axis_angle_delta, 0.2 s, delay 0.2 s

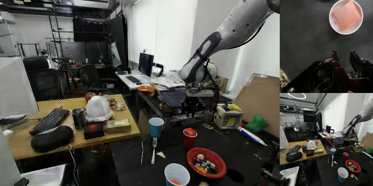R 588 -140 173, -10 7 -99, 67 75 -1, 28. Camera 237 577 592, 71 -61 -35, -65 -76 1

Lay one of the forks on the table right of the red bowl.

position: 3.6 13.8 -2.8; rotation: -0.43 -0.64 -0.64 5.7; gripper: 2.8
